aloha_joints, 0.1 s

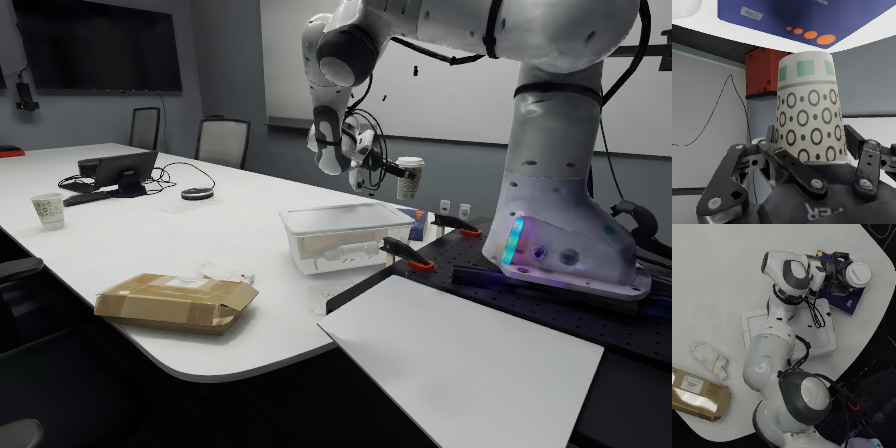R joints 17 75 -51 -87 -11 114 122, 454 -420 189, -64 -67 -38, 72 -70 1, 80. Camera -113 623 431, 61 -72 -33, -76 -64 0
[0.301, 1.308, -0.897, -1.526, -0.196, 1.991, 2.131, 0.91]

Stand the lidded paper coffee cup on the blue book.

[0.221, 1.419, -0.844, -1.359, -0.157, 1.948, 2.153, 0.91]
